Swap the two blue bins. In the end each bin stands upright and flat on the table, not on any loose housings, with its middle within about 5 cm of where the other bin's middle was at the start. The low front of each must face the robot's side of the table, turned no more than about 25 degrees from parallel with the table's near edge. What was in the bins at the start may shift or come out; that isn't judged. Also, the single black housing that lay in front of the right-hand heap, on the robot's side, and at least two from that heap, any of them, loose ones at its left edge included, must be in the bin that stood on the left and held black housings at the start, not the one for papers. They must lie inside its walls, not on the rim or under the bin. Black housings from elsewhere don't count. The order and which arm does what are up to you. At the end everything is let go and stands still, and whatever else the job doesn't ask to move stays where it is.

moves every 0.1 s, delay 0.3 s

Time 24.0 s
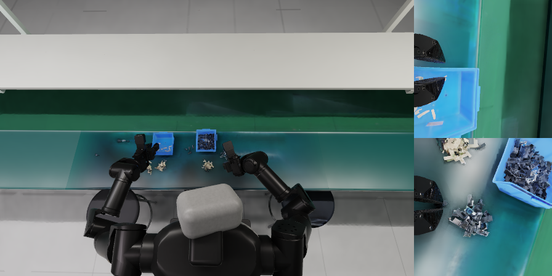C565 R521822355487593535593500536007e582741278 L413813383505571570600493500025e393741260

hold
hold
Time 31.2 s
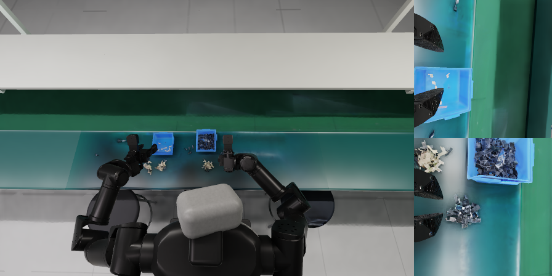C565 R519809358499593538600500501022e579742279 L412791373505571571600494500060e385737251

R505501498
R503500500
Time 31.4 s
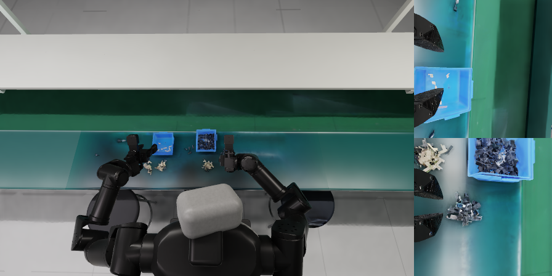C565 R520809358499593538600500500022e579742278 L412791373505571571600494500060e385737251

hold
hold
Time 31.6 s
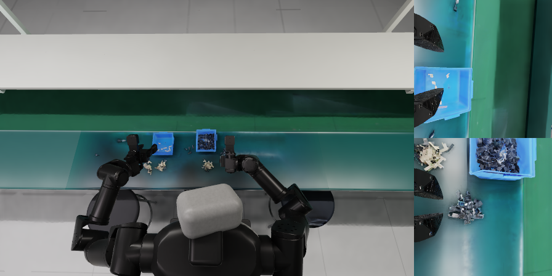C565 R521810357500593538600501500022e580742277 L412791373505571571600494500060e385737251

hold
R501509503
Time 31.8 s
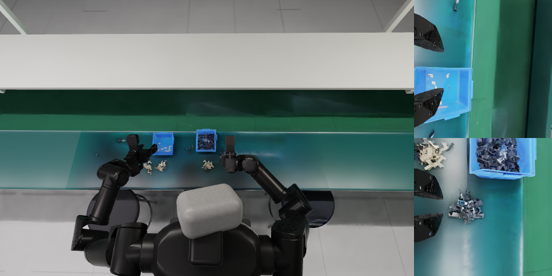C565 R521810357500593538600500500022e580742277 L412791373505571571600494500060e385737251

R500517507
R500522508
R498521508
R499517506
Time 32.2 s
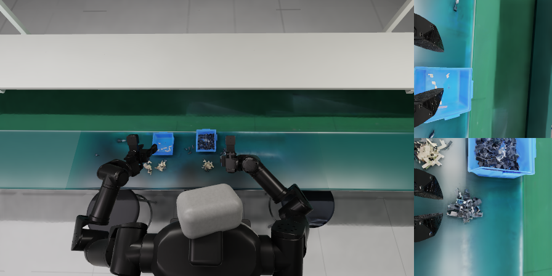C565 R522812358500593538600500499022e580742278 L412791373505571571600494500060e385737251

R498512504
R498508503
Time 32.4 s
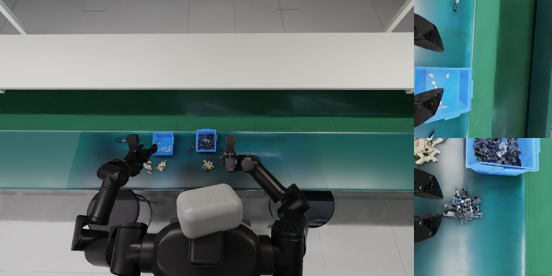C565 R522816360500593538600500499022e579743278 L412791373505571571600494500060e385737251

R498508503
R498505502500500500478
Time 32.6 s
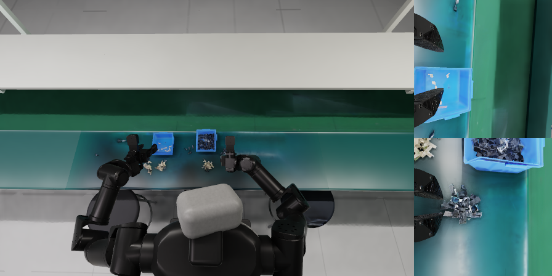C565 R522819361500593538600500499022e578743279 L412791373505571571600494500060e385737251

R498501500499500500478
R498500500500500500485
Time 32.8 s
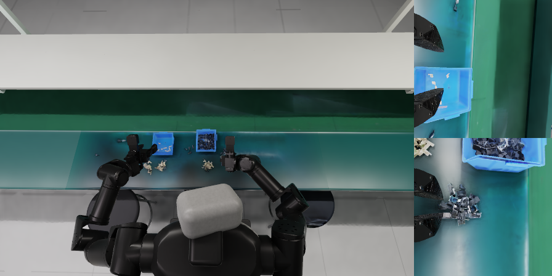C565 R522821362500593538600500499022e577743279 L412791373505571571600494500060e385737251

R499500500500500500492
R498500500500499500492
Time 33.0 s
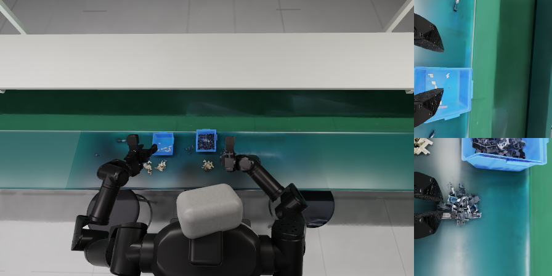C565 R522822362500593537600500499012e577743280 L412791373505571571600494500060e385737251

R498500499500499500492
R499494499
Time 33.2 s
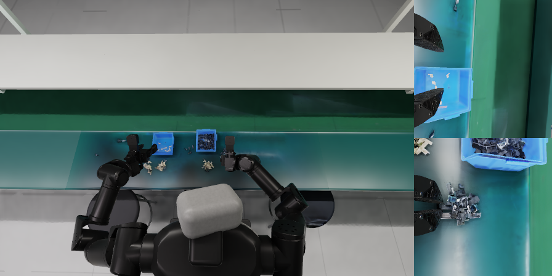C565 R522822362500593537600500499009e576743280 L412791373505571571600494500060e385737251

R499488497
R500479495
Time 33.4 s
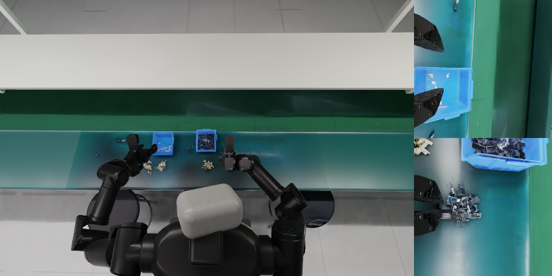C565 R522822362500593537600500499009e576743280 L412791373505571571600494500060e385737251

R502474494
R502477496
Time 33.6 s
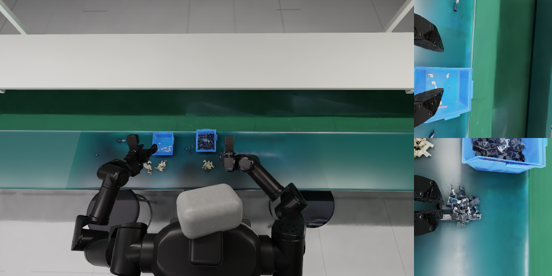C565 R521820362500593537600500499009e577743280 L412791373505571571600494500060e385737251

R502483497e501502496
R502492498e499502497
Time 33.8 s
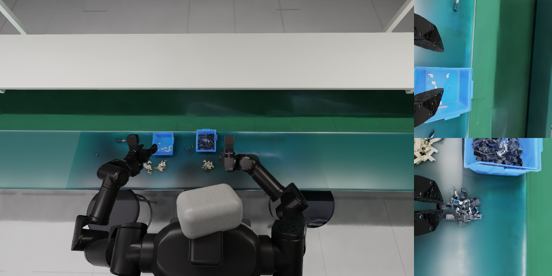C565 R521816361500593537600500499009e578742279 L412791373505571571600494500060e385737251

R499497500
hold
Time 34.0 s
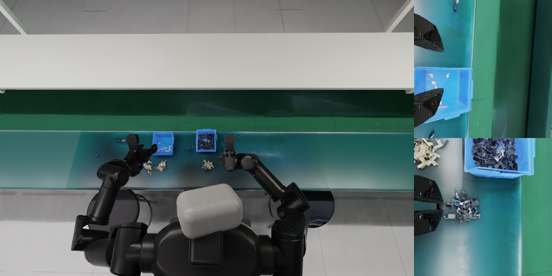C565 R521811360500593537600500500009e579742279 L412791373505571571600494500060e385737251

hold
hold
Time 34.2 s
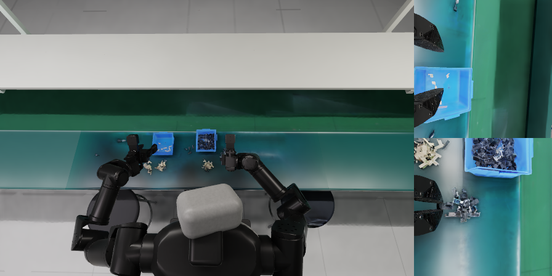C565 R521810360500593538600500499009e579743278 L412791373505571571600494500060e385737251

hold
R491497502
R483495504
R473492506501500500492
R470492507502500500492
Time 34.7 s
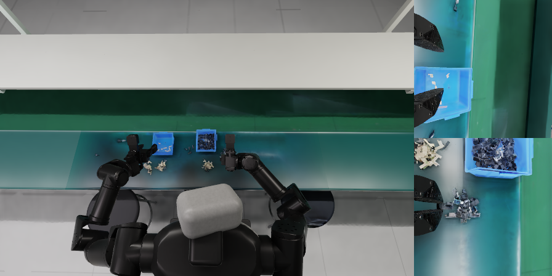C565 R521810360500593537600500499009e578743279 L412791373505571571600494500060e385737251

R468492509
R470493512502500500492
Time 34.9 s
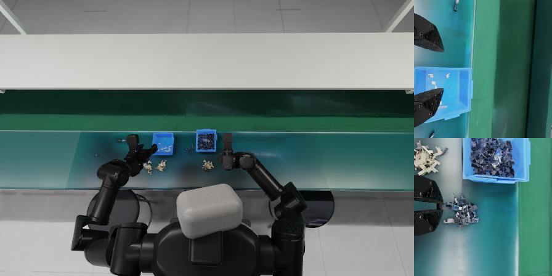C565 R518809360500593537600500499009e576743280 L412791373505571571600494500060e385737251

R473496517
R474500520502500500492
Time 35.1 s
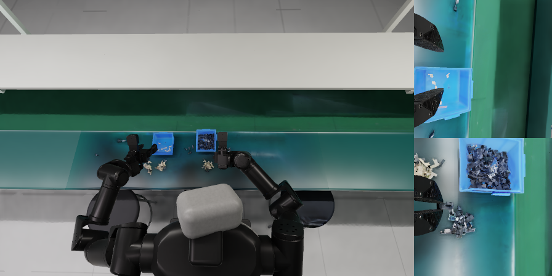C565 R512807362500592538600500499009e571743282 L412791373505571571600494500060e385737251

R479503525
R483505526502500500492e483483522
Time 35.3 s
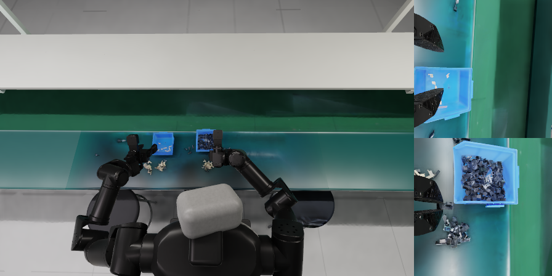C565 R506806365500592540600500499009e567743284 L412791373505571571600494500060e385737251

R486507529e484481522
R488508529502499498492
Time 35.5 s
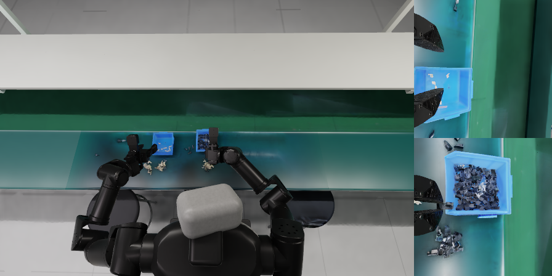C565 R500806370500591541600501499009e561741289 L412791373505571571600494500060e385737251

R487507529503499499492
R487507529
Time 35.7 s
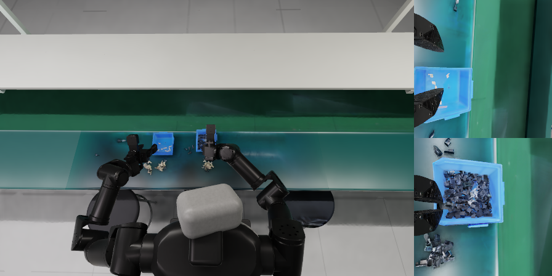C565 R497808375499591542600501499009e557738293 L412791373505571571600494500060e385737251

R490507525
R491505523502501499492
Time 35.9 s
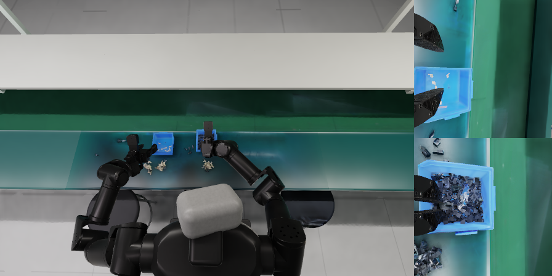C565 R494809381499590543600501499009e552734297 L412791373505571571600494500060e385737251

R497502514502501499514
R508500508502498495514
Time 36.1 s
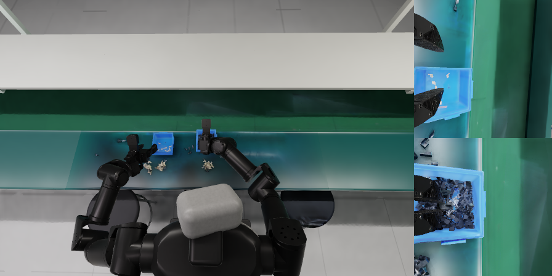C565 R491811387499590544600501500009e547730300 L412791373505571571600494500060e385737251

R504501502500499498512
R502500501500500499506
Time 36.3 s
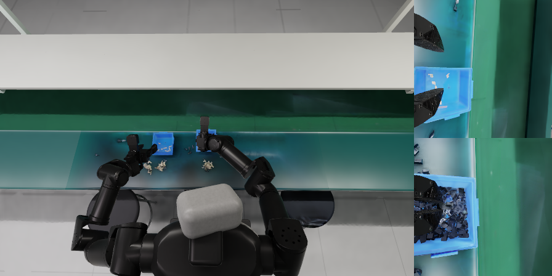C565 R488812390498590544600503498009e544725304 L412791373505571571600494500060e385737251

R502499502
hold
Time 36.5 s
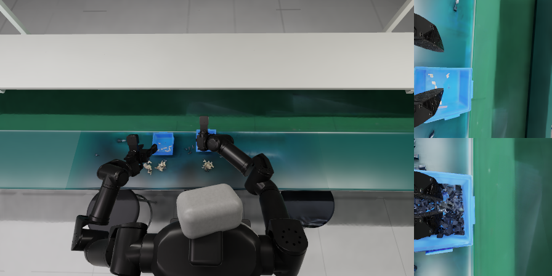C565 R489812391500589545600500499018e543723305 L412791373505571571600494500060e385737251

Re501504498
Re501503498
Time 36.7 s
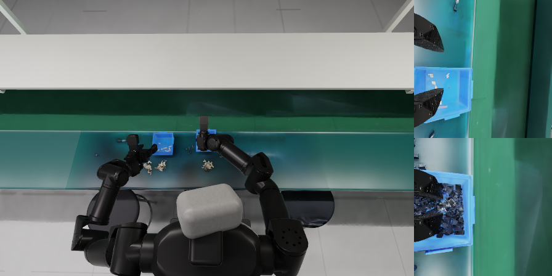C565 R489812391500589545600500499021e543722305 L412791373505571571600494500060e385737251

R501489499
R502479498
R507466497501500501505
R512460495501500501505
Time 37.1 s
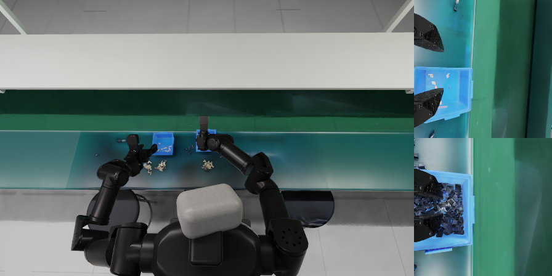C565 R490811391501589545600500499021e544722306 L412791373505571571600494500060e385737251

R523465491500500501517
R530473487500499501515
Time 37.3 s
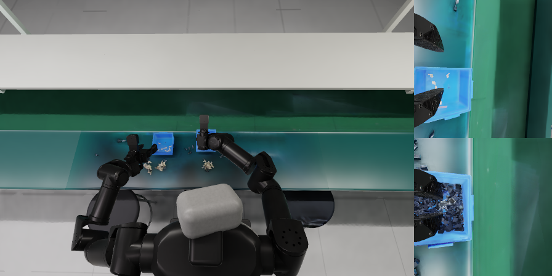C565 R490808391501589545600499499021e546722306 L412791373505571571600494500060e385737251

R536477486500500500524
R536478485500500500518e539506488
